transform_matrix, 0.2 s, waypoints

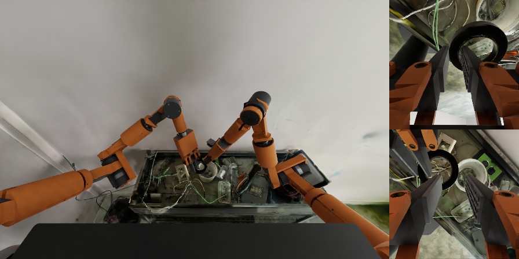R 398 -62 284, 24 24 -94, 71 -71 0, 30. L 382 1 239, -24 -24 -94, 70 -71 0, 16. Base. Camera 56 0 795, 73 0 -69, 0 -100 0
right matrix: 0.668 0.705 0.239 0.398 0.662 -0.709 0.242 -0.062 0.340 -0.004 -0.940 0.284; gripper: 0.030
left matrix: 0.672 0.700 -0.243 0.382 0.658 -0.714 -0.239 0.001 -0.341 0.001 -0.940 0.239; gripper: 0.016
base: 0.000 0.000 0.000

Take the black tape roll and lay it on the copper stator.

right matrix: 0.667 0.706 0.239 0.405 0.662 -0.708 0.243 -0.056 0.341 -0.004 -0.940 0.268; gripper: 0.031
left matrix: 0.672 0.700 -0.243 0.382 0.657 -0.714 -0.239 0.001 -0.341 0.001 -0.940 0.239; gripper: 0.011
base: 0.000 0.000 0.001
